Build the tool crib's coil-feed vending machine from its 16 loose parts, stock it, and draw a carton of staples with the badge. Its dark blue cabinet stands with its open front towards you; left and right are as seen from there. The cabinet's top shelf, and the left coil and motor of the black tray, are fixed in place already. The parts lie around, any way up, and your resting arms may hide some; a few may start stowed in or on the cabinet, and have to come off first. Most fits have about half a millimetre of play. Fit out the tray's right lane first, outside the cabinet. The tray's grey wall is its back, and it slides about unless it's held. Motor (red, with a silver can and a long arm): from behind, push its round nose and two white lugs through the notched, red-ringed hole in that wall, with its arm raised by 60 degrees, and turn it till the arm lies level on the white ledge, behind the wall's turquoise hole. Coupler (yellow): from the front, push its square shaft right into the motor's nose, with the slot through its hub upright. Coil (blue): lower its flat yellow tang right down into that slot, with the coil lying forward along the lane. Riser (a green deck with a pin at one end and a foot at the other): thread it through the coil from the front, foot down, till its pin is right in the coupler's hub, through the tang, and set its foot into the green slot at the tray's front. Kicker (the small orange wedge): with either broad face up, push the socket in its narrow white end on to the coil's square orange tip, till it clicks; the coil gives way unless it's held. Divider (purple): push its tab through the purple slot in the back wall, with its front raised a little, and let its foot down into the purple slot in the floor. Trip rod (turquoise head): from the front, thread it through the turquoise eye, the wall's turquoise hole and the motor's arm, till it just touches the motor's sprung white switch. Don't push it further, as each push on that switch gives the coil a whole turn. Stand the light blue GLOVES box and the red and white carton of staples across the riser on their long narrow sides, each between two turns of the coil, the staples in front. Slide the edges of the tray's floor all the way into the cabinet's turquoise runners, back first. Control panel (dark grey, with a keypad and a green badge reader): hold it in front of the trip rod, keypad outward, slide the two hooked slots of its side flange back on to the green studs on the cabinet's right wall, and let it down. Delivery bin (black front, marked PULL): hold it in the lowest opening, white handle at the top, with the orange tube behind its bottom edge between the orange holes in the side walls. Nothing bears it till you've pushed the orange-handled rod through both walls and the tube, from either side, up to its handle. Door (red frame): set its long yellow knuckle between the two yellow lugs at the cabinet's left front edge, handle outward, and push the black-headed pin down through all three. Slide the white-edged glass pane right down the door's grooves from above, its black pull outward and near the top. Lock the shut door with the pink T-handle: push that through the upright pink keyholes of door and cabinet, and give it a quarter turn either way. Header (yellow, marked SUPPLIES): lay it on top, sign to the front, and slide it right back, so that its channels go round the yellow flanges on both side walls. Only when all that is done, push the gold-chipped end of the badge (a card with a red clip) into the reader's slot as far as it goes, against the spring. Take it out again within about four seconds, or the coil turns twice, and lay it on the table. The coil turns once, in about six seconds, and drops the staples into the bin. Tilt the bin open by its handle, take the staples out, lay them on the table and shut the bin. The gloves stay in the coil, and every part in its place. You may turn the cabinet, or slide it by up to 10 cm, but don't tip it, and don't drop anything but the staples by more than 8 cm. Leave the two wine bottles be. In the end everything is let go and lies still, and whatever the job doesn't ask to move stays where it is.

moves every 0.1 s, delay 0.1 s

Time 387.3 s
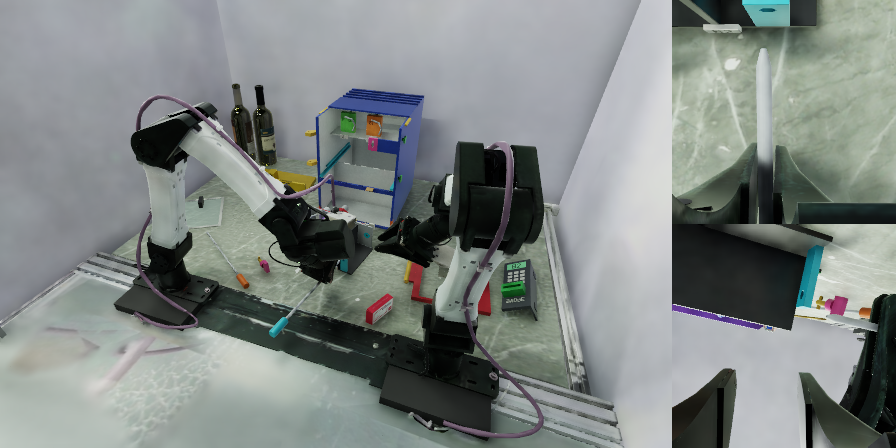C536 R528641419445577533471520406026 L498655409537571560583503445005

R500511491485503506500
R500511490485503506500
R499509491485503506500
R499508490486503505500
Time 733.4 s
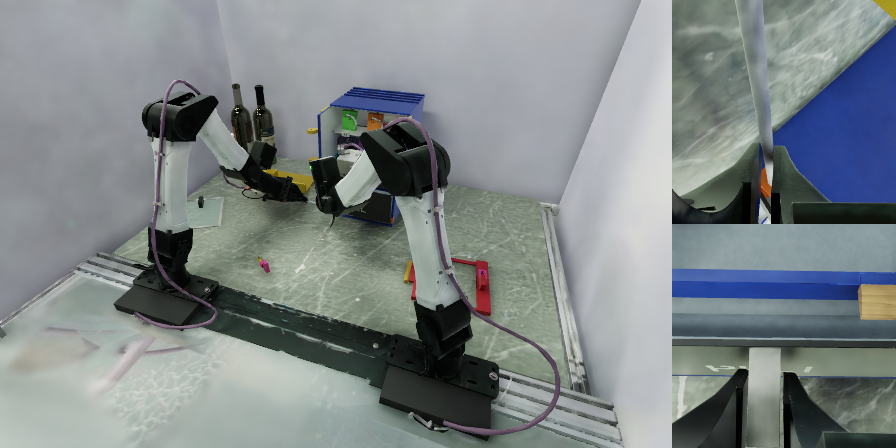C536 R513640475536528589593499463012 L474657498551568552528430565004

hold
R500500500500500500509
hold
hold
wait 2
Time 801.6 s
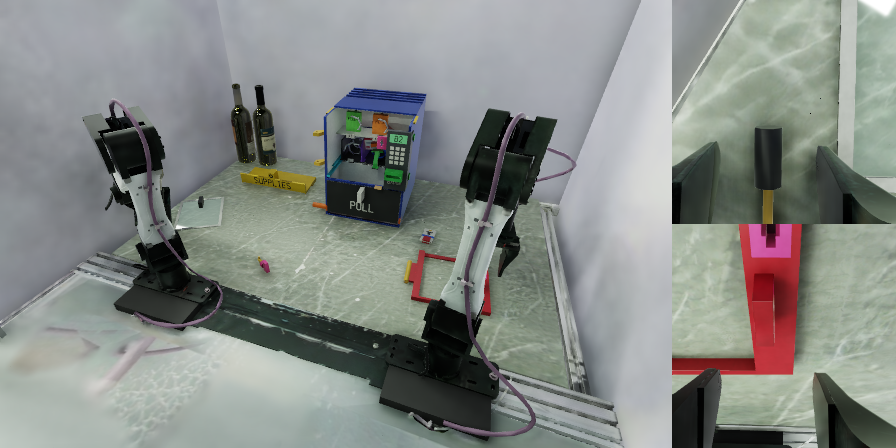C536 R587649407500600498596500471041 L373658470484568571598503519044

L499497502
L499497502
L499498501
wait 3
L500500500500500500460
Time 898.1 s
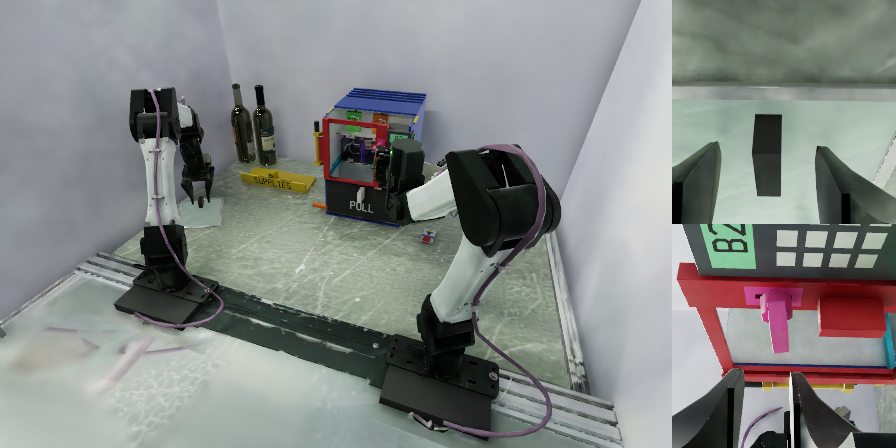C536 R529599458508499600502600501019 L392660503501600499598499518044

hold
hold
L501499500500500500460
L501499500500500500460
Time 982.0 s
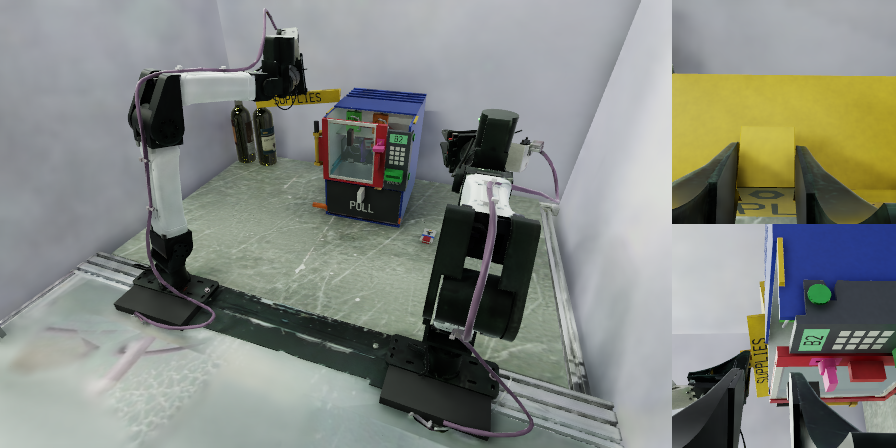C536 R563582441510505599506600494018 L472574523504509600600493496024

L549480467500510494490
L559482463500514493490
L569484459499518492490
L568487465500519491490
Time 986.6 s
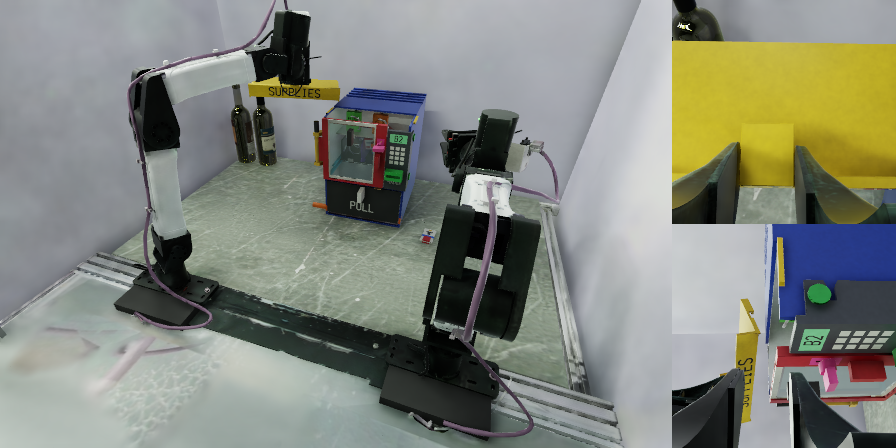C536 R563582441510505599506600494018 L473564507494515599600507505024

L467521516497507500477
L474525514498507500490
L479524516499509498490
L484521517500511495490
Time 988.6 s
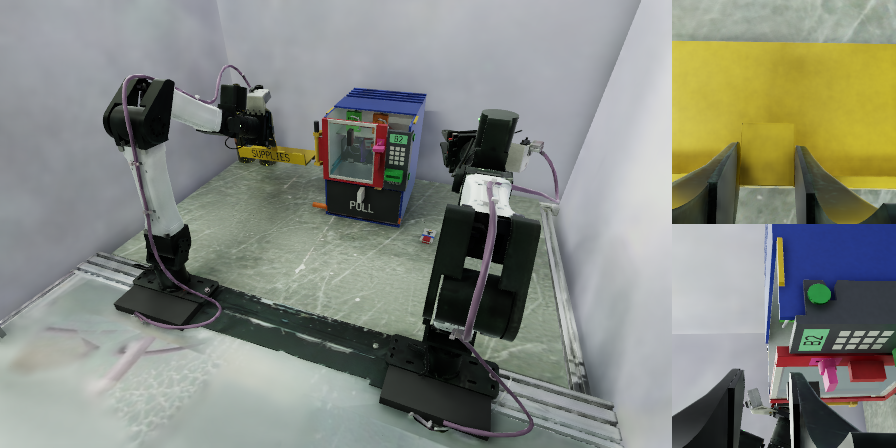C536 R563582441510505599506600494018 L450619522541539583591494458024

L496536517504511497490
L496537516504510497490
L497533515504510497490
L496530513505508498490
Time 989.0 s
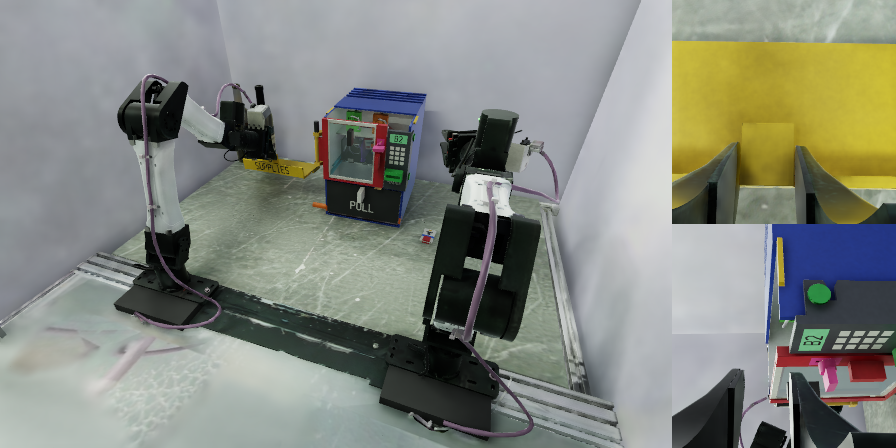C536 R563582441510505599506600494018 L450632526550541577586490450024

L496523511505507498490
L496514509506505498490
L496512508506503499490
L495511506506501499490
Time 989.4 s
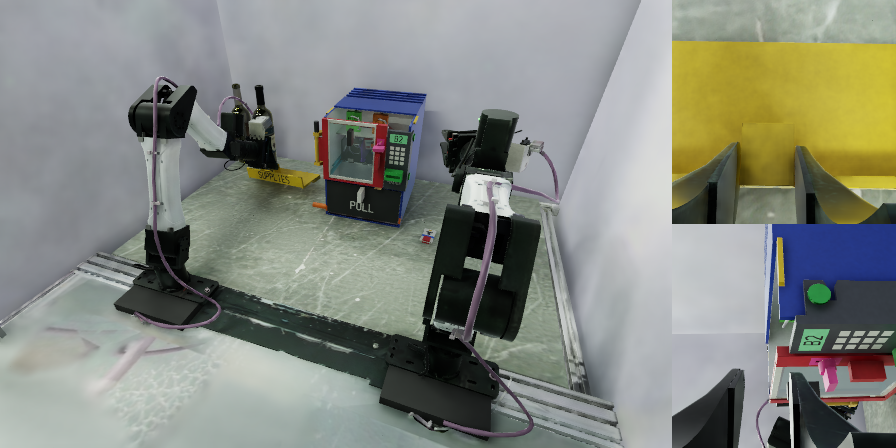C536 R563582441510505599506600494018 L450640527555541573582488444024

L494513506506500500490
L493512504505499500490
L493511505504499500490
L493510505504499500490
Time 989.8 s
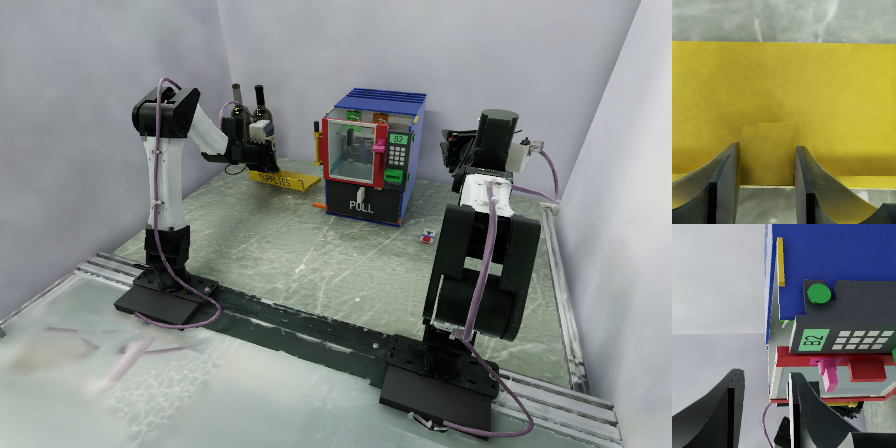C536 R563582441510505599506600494018 L450642528556539573581488443024

L493512505504499500490
L493514504504499500490
L493515503503499500490
L493513501
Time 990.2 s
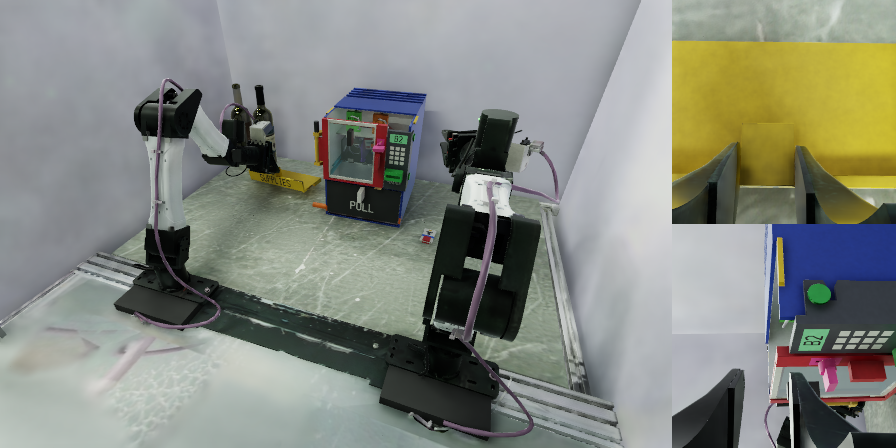C536 R563582441510505599506600494018 L451643529556537574581490443024

L492513501
L492512500
L492512500
L492512500
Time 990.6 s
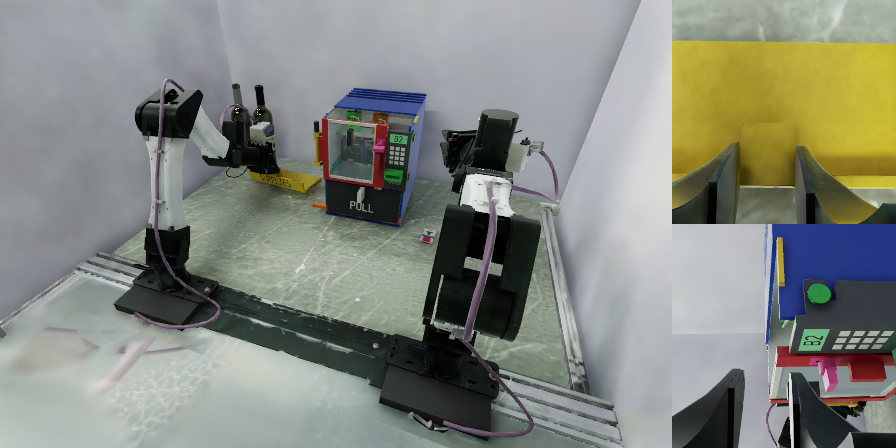C536 R563582441510505599506600494018 L451643529557537574581490443024

L492512500
L493511500
L494510499
L495509498
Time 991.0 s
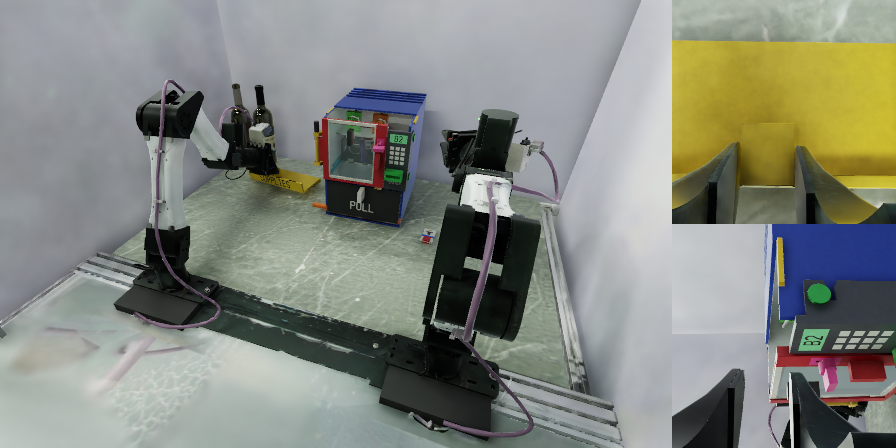C536 R563582441510505599506600494018 L450644529557534575581492442024

L496508498497498500490
L497508498496498500490
L497508498496498500490
L497507498496498500490
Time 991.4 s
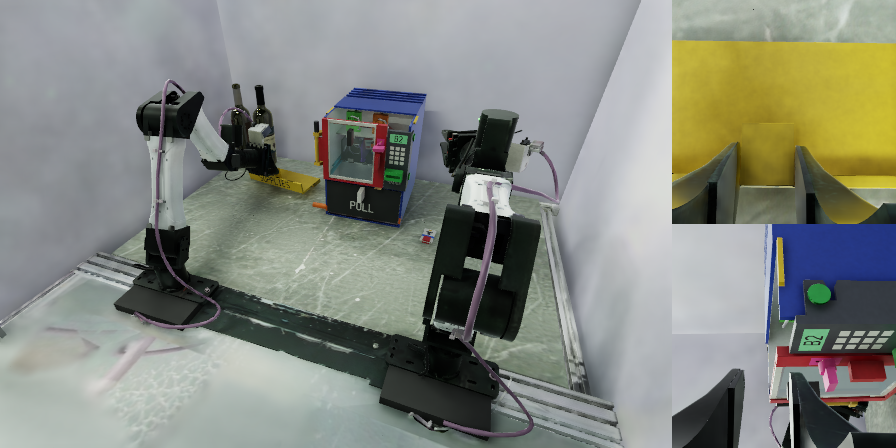C536 R563582441510505599506600494018 L450644530557534575581492442024

L497507498496499500490
L498507497496499500490
L498507497496499500490
L498507497496499500490
L498507497496499500490
L498507497496499500490
L499507497497499500490
L499507497497499500490
L499506498497499500490
L499506498497499500490
L499506498497499500490
L499505498
L499504498500493502490
L498503498502487503490
L498503497505482505490
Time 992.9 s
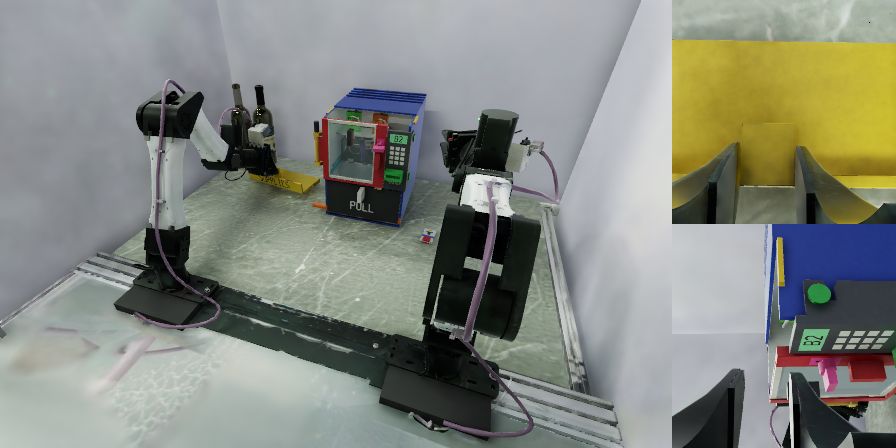C536 R563582441510505599506600494018 L449645529556534576582492443024

L499498498508480506490
L499495500507485504490
L498497501506489504490
L498499500504494503490
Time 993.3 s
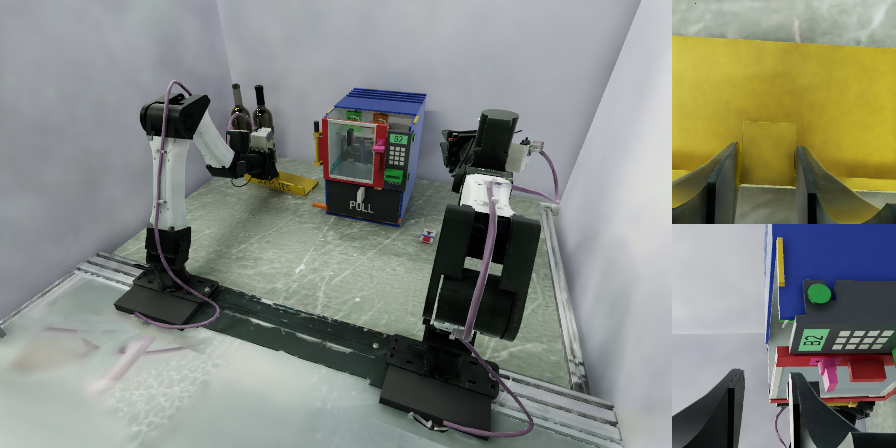C536 R563582441510505599506600494018 L449647529542533584590496456025

L500503499503497503490
L501503499503499503490
L501503499503499504490
L502503498502499504490
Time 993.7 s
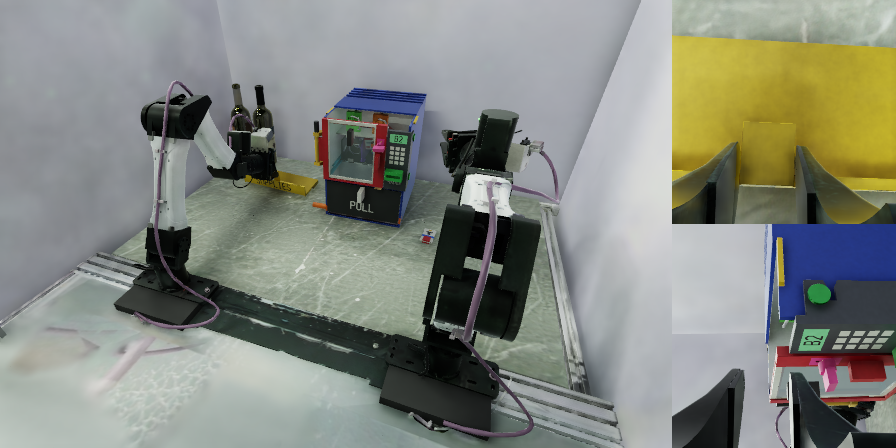C536 R563582441510505599506600494018 L449647529540533586591496459024

L502503499502499504490
L502503498502499504490
L502503498502500504490
L502503498502500504490
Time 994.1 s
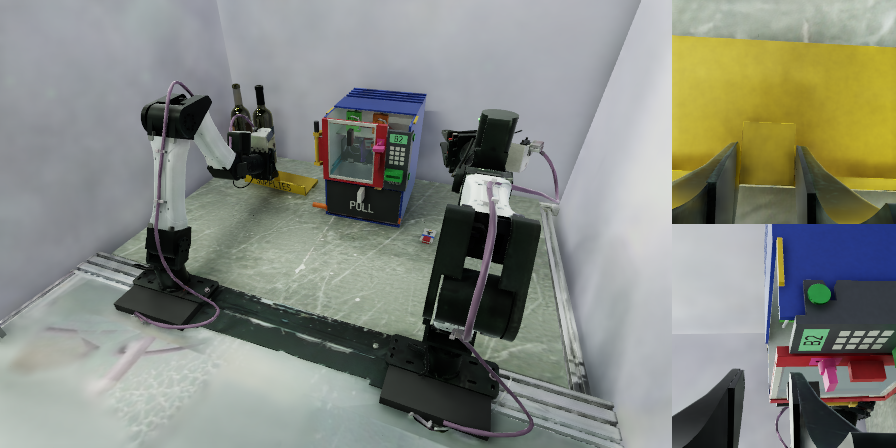C536 R563582441510505599506600494018 L448647529539532586591496460024

L502503498502500504490
L502503498502500504518
L502503498502500504518
L502503498502501504517
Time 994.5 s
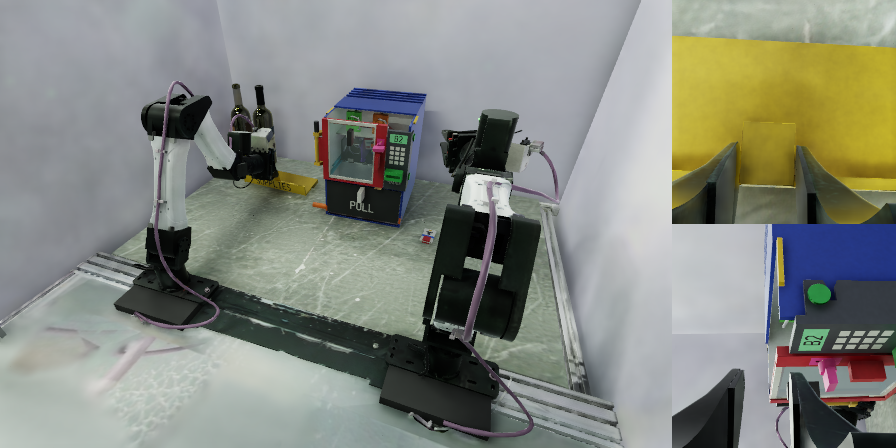C536 R563582441510505599506600494018 L448648529538533586592496461032

L500500500500500500500
L500500500
hold
hold
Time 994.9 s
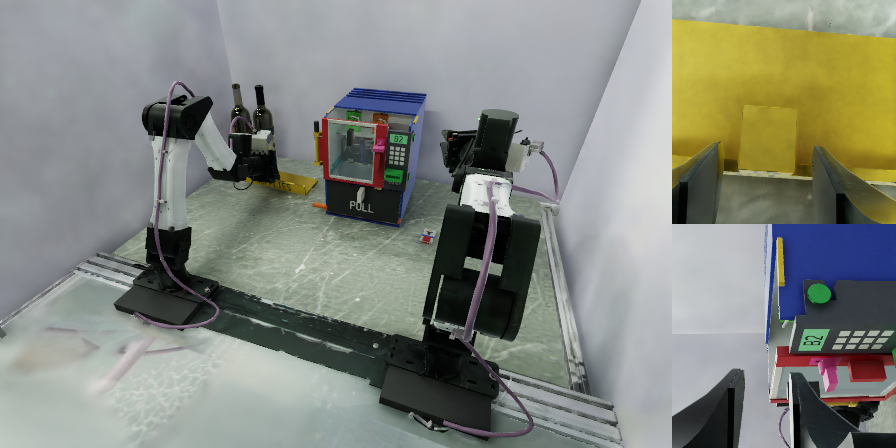C536 R563582441510505599506600494018 L448649528537534586593494463041

hold
hold
L502499501509503501500
L503497503517504500500
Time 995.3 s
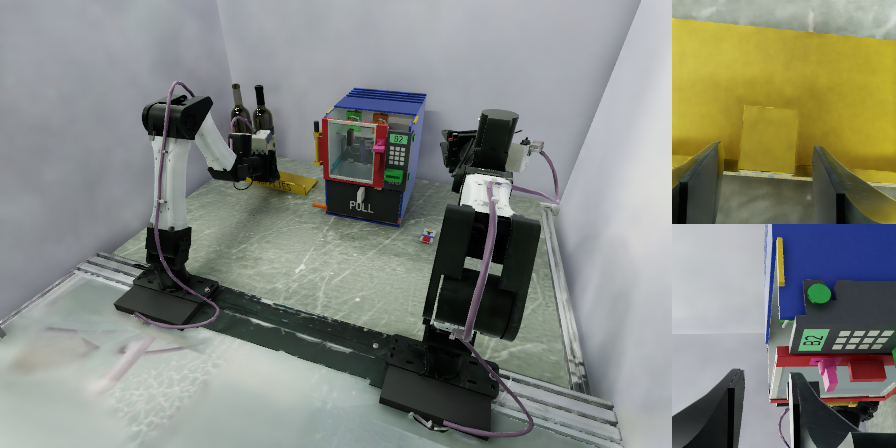C536 R563582441510505599506600494018 L448649528537534587593493463041

L504496505525505499500
L505494506529506499500
L505493504523506500500
L505493501515506502500
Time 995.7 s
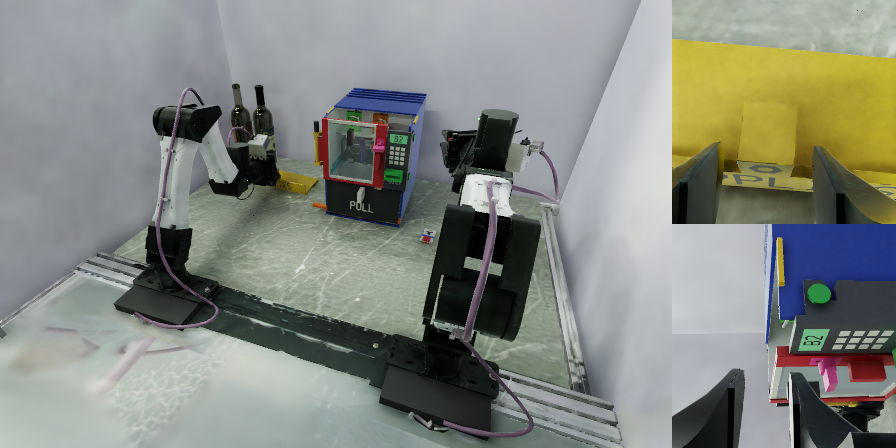C536 R563582441510505599506600494018 L448649530538515591593496462041

L505493499508505504500
L505494499505505504500
L504495499505505505500
L504495499505505505500
L505495499505505505500
L504495499504505505500
L505493502505506505500
L506491504505507506500
L507492507505508506500
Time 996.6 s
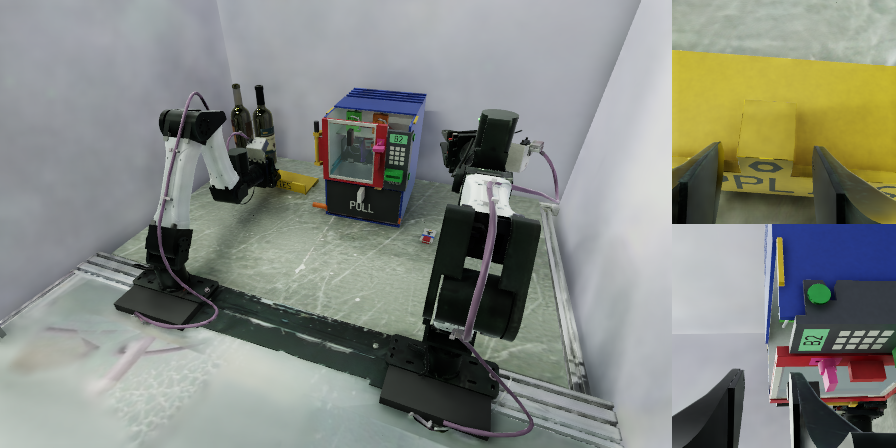C536 R563582441510505599506600494018 L448649530539509592592497461041

L508494509505509507500
L508493509506508506500
L508493507505507506500
L508493504505506505500
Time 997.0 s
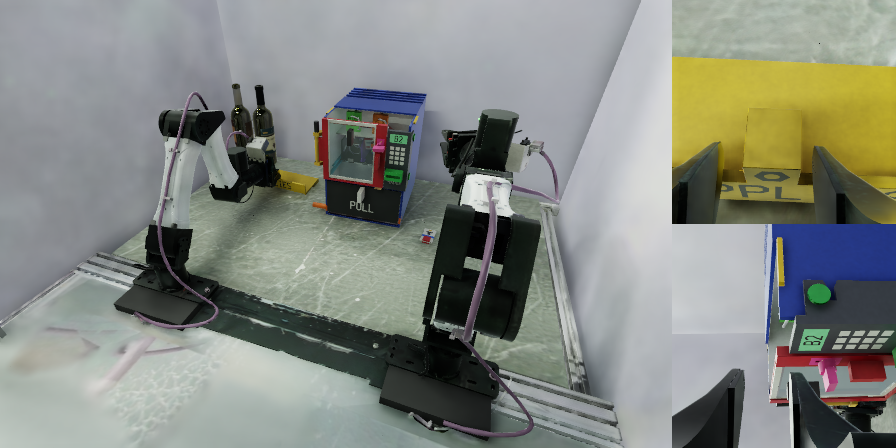C536 R563582441510505599506600494018 L448649531541509591591499459041

L508493503505506505500
L508492503505506505500
L508493503505506505500
L508493503505505505500
L507493503505505505500
L507493503505505505460
L508493503505506505460
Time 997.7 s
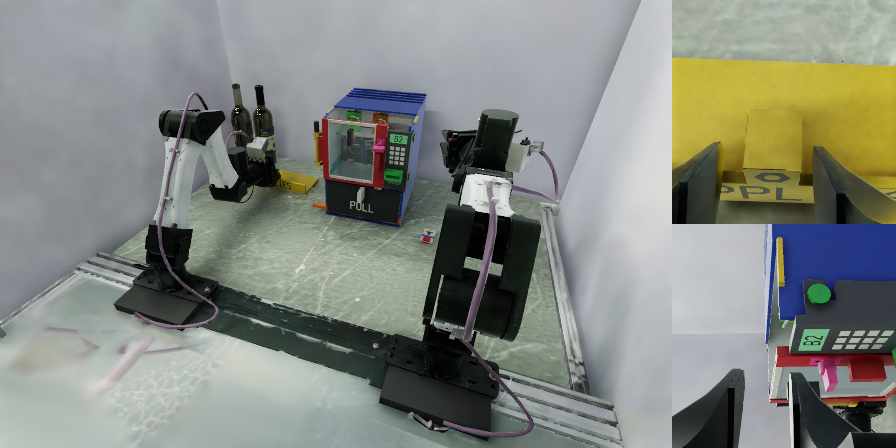C536 R563582441510505599506600494018 L448649532541510591591499459035

L509492503505506504472
L509492503505506504477
L509493503505506504477
L509493503505506504477
L508492503505506504490
L508493503505505504490
L508493503505505504490
L508493503505505504490
L509493503505506504490
L509493503505506504490
L509493503505506504490
L509493503505506504490
L507473497505505504490
L505452492505505504490
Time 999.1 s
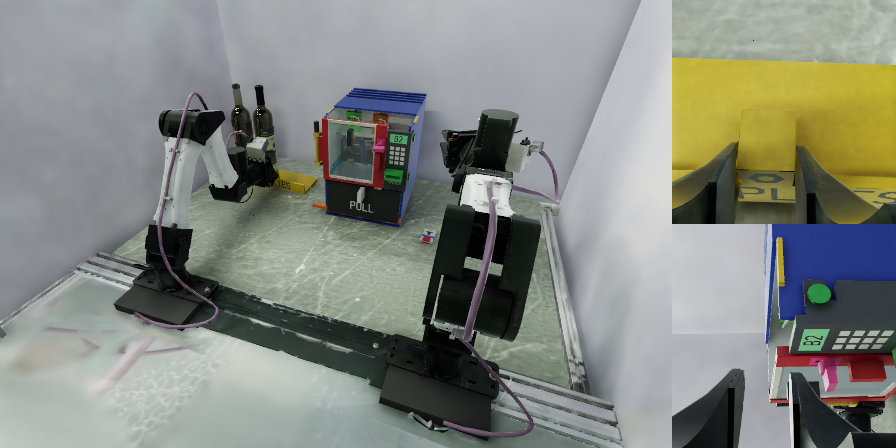C536 R563582441510506599506600494018 L448649532541510591591500459024

L503434483504505505490
L501417477505504505490
L504420486511504503490
L507426499517504501490
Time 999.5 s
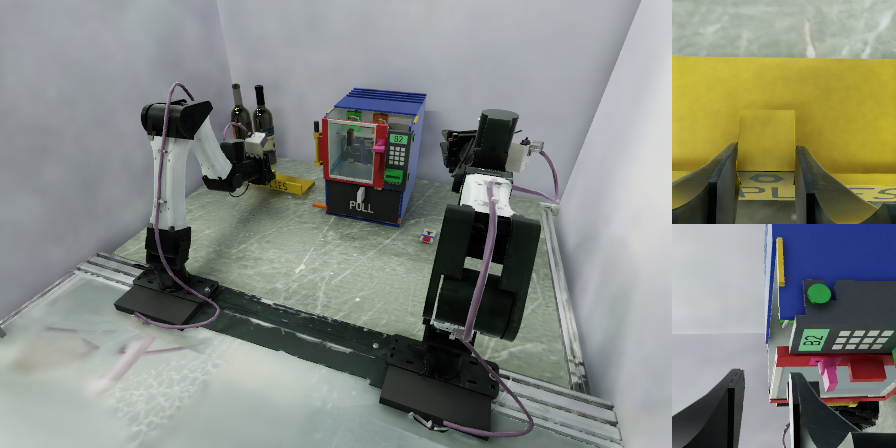C536 R563582441510506599506600494018 L446645524540524588591498459024

L507421498519504501490
L506411489517504502490
L508406492520505501490
L511404501525506499490
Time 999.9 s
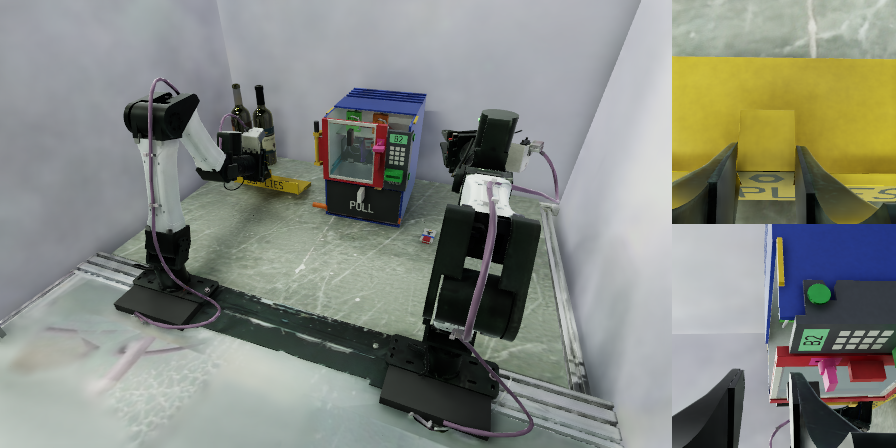C536 R563582441510506599506600494018 L443641519538532587592498461024

L512423508525506499490
L511424500521505500490
L512423501522506500490
L512418503524506499490
